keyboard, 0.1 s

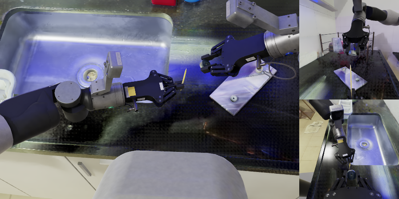R 79 685 425, -81 59 7, 11 3 99, 22. L 18 779 425, 97 12 19, 19 0 -98, 2. Camera 858, -6 89 45, 100 7 0

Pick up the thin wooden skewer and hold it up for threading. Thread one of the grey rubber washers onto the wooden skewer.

R> a1 x22 L> d1 s1 x2
